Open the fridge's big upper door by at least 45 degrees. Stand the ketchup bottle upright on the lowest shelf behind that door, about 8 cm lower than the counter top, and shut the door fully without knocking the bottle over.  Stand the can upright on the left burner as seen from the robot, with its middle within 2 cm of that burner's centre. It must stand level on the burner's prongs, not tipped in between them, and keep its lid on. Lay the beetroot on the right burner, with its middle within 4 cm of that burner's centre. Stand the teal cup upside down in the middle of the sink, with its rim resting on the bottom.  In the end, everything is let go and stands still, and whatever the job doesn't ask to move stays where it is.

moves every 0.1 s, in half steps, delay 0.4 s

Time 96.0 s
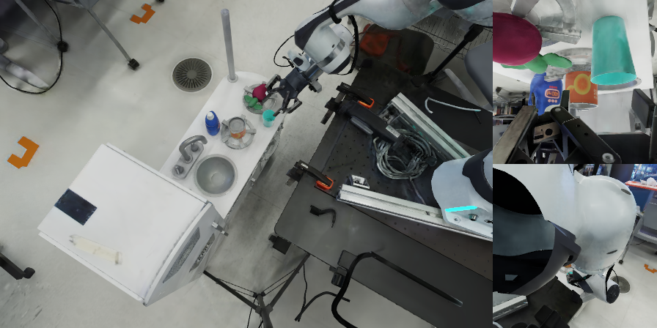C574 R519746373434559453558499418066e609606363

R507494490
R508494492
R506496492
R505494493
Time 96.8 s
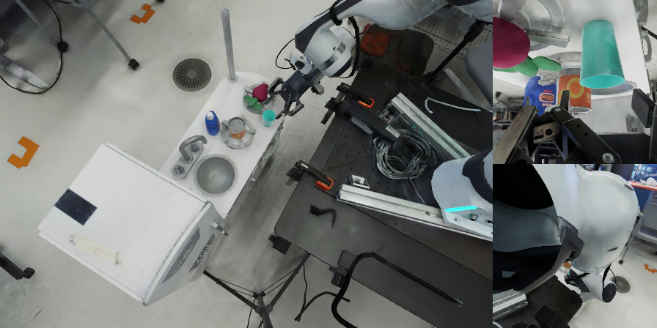C574 R521746371436562455557500418066e609605364

hold
hold
hold
hold
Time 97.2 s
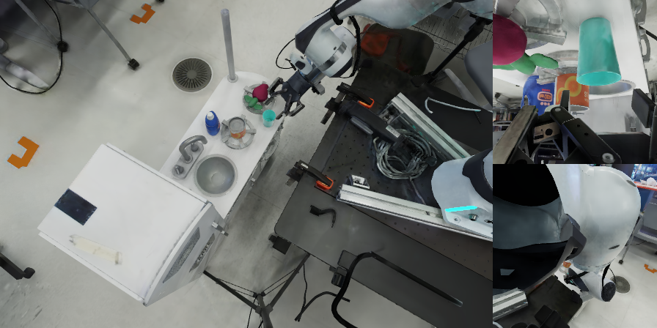C574 R521745370436562455557500418066e609604364

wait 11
R496522498
R493536497
R491546496
R491544496
R491542496
R492538499
R491534501
R494532499
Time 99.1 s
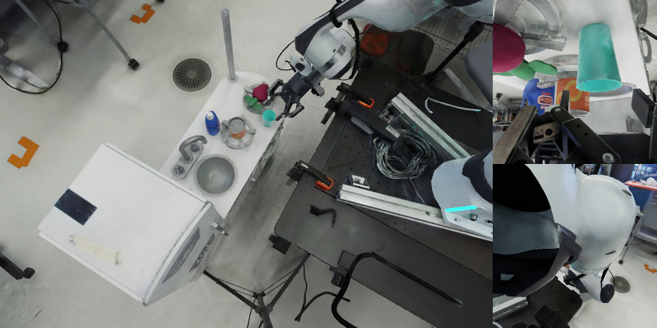C574 R521748370436562455557500418066e609606363

R494528499
R494528498
R495528496
R497524497
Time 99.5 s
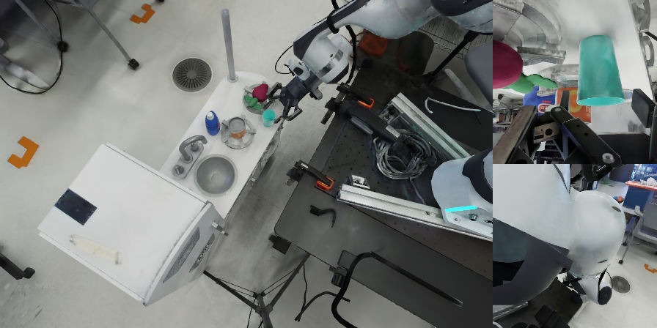C574 R520752369435562456556500417066e608610362

R500518496
R500514496
R502512496
R502510496
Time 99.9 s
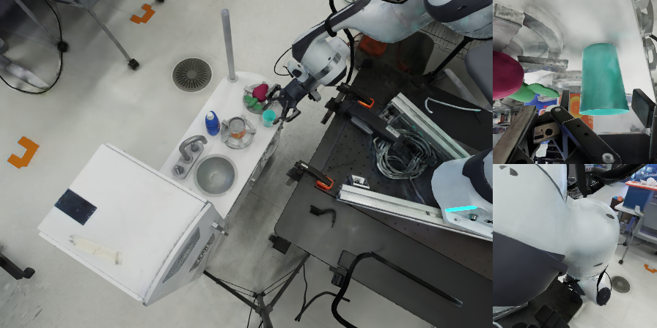C574 R519755369435562457555500417066e607613361

R502510496498494499460
R502510496499496497460
R503508497499498497460
R503506499499500497460
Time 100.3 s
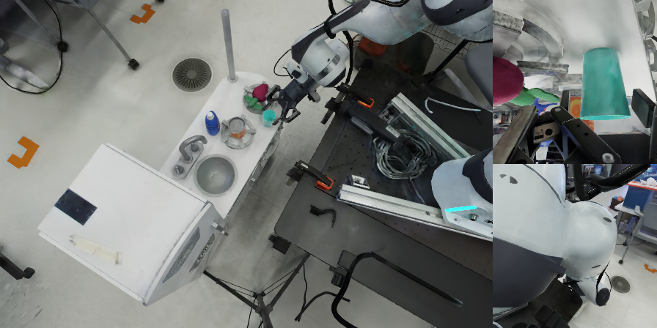C574 R519756369435562457555500417066e607614361

R503502499499500497460
R503502499499500497460
R503502499499500497460
R503502499
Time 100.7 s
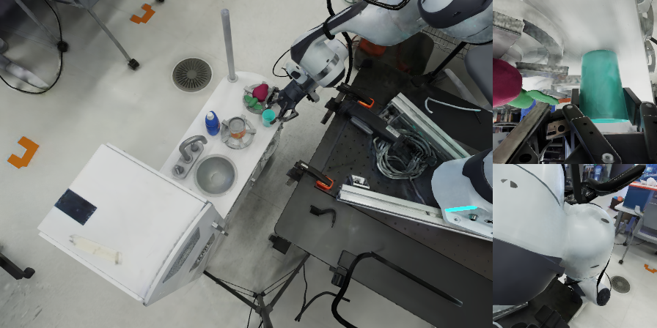C574 R519757369435562455557501418047e606615360

R503502499
R503502499
R503502499
R503502499
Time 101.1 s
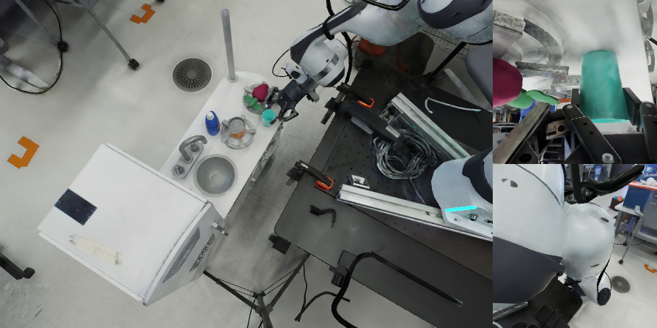C574 R519757369436562455557500418047e606615360

R503502499
R504502500
R503502499
R504502500
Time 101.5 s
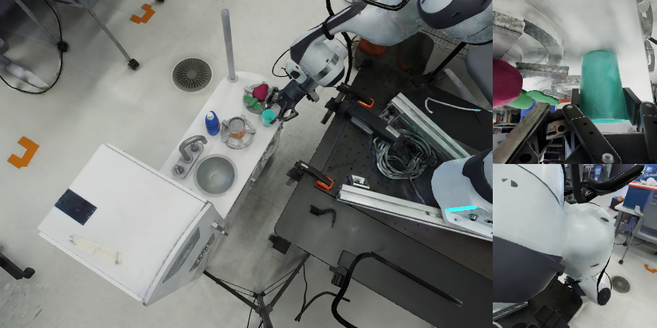C574 R519757369436562455557500418047e605614360

R503502499
R504502500
R503502499
R503486499508498492490
R503470497515494485490
R502462496524490475490
R501456494530484471490
R498454488533478469490
R500456485535474469490
R503460484535472469490
R505464483537472470490
R507466483537474470490
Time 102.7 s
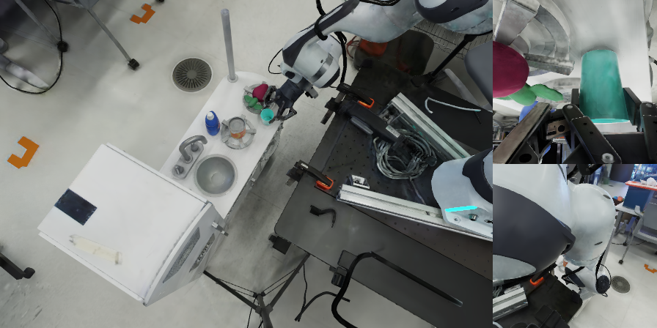C574 R517756370444572460561503421047e600609360

R509466484537474470490
R508466486537474470490
R510466487537474470490
R510466487537476470490
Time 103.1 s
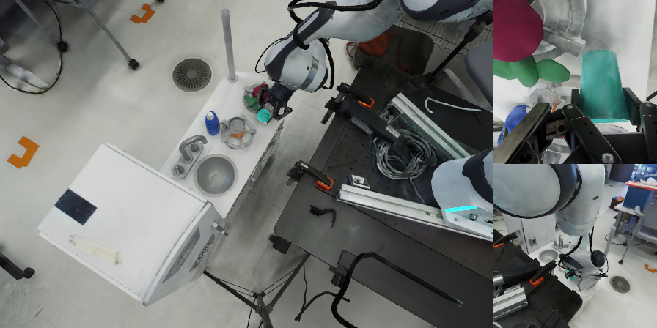C574 R515753369461586468572507431047e587599355

R510468487537476470490
R514474488534480471490
R517478490534486471490
R527488494532500472490
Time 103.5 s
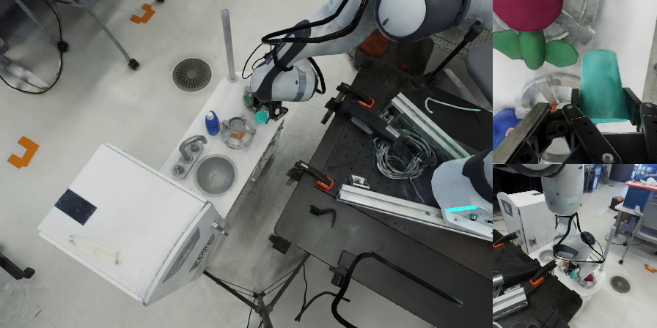C574 R513752367478596481582508443047e572593345

R535498495529510473490
R543510497526524474490
R548524499524534475490
R552534501524540475490
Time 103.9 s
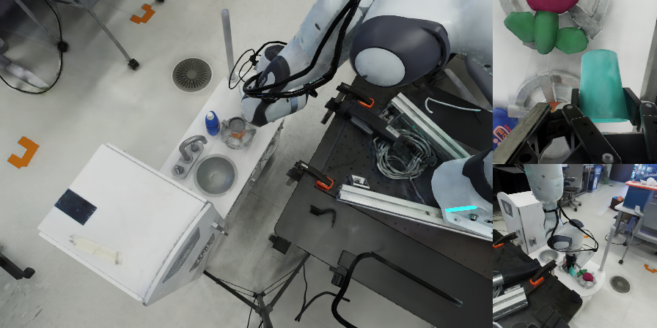C574 R511750366493600498589505454047e558589328

R549542503525544478490
R541546505524540480490e490576422
R539550506523538482490e498580438
R534544508514526487490
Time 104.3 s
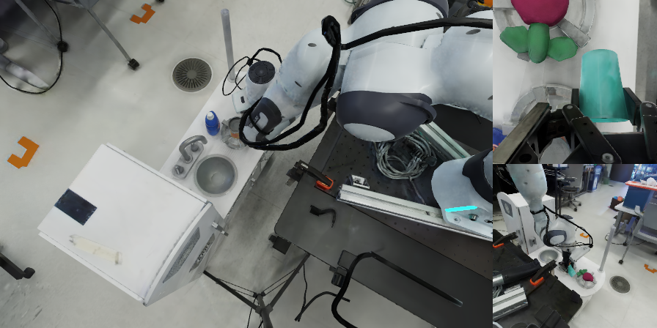C574 R514749366507599512584500446047e549592310

R532542512511520490490
R529540513507516490490
R530538511506514492490
R527532509503510493490
